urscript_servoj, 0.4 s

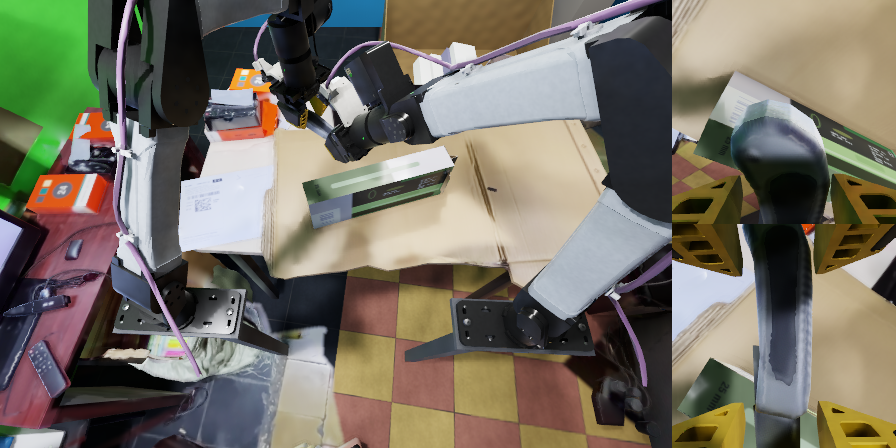R joints 41 103 56 -3 -5 -5, 326 21 253, 42 49 -76, 75 -67 -1, 31. L joints -24 130 111 -73 7 -73, 385 88 253, -10 -10 -99, 76 -64 -1, 38. Camera -84 -2 742, 43 5 -90, 5 -100 -3
servoj([0.7105, 1.7947, 0.9820, -0.0598, -0.0911, -0.0932]) # right
rq_move(171) # right
servoj([-0.4129, 2.2726, 1.9294, -1.2745, 0.1292, -1.2790]) # left
rq_move(151) # left

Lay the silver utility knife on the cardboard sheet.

servoj([0.7222, 1.8391, 1.0144, -0.0415, -0.0680, -0.0750]) # right
rq_move(181) # right
rq_move(213) # left
